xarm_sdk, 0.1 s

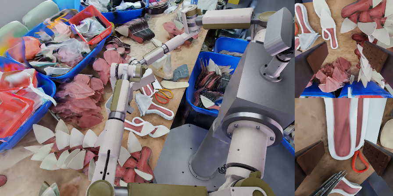R 502 -185 37, -18 -22 -96, -67 -69 28, 73. L 463 167 280, 0 0 -100, 5 100 0, 69. Camera 175 547 1073, 24 -53 -81, -91 -41 0
right.set_servo_cartesian([501.5, -184.9, 36.9, 163.6, -1.2, -43.8])
right.set_gripper_position(738)
left.set_servo_cartesian([463.2, 167.0, 279.6, -179.8, 0.1, 177.2])
left.set_gripper_position(693)

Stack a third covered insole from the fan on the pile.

right.set_servo_cartesian([502.2, -186.3, 34.8, 164.2, -0.9, -43.8])
right.set_gripper_position(748)
left.set_servo_cartesian([463.2, 166.7, 279.4, -179.9, 0.1, 177.2])
left.set_gripper_position(684)
